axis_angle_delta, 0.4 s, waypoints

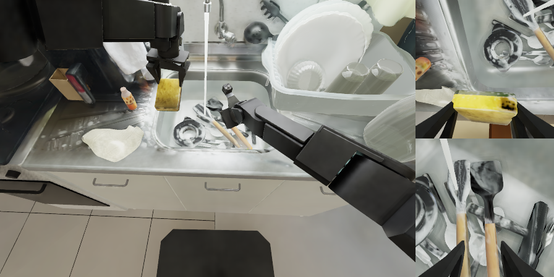R 647 -40 81, 48 26 -84, 49 -87 1, 44. L 647 153 252, -19 11 -98, -14 -99 -9, 64. Base. Camera 220 25 649, 50 2 -86, 2 -100 -1

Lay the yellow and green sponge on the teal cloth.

right position: -2.4 0.9 4.6; rotation: 0.15 -0.95 -0.28 7.0; gripper: 6.9
left position: 0.2 -0.7 0.7; rotation: -0.20 -0.17 0.97 7.2; gripper: 5.8
base: 0.0 0.0 0.0
